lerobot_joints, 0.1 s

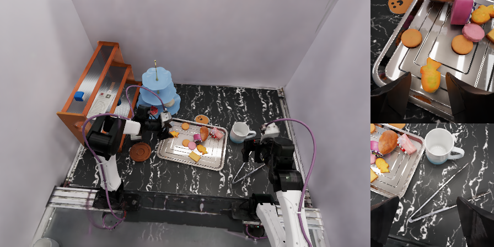R joints 3 33 41 -41 -9 -5, 215 -271 207, 82 19 -53, 22 -98 0, 91. L joints -12 109 50 14 52 39, 371 103 44, 27 -86 -43, -96 -29 -2, 58. Camera -198 8 973, 56 2 -83, 7 -100 2
{"right_j1.pos": 2.9, "right_j2.pos": 32.7, "right_j3.pos": 40.7, "right_j4.pos": -40.9, "right_j5.pos": -8.8, "right_j6.pos": -4.9, "right_grip.pos": 99, "left_j1.pos": -11.6, "left_j2.pos": 108.9, "left_j3.pos": 49.8, "left_j4.pos": 14.3, "left_j5.pos": 51.6, "left_j6.pos": 38.8, "left_grip.pos": 63}

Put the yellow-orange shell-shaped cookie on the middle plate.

{"right_j1.pos": 2.9, "right_j2.pos": 32.7, "right_j3.pos": 40.7, "right_j4.pos": -40.9, "right_j5.pos": -8.8, "right_j6.pos": -4.9, "right_grip.pos": 100, "left_j1.pos": -12.1, "left_j2.pos": 111.2, "left_j3.pos": 47.8, "left_j4.pos": 18.4, "left_j5.pos": 50.0, "left_j6.pos": 36.9, "left_grip.pos": 65}
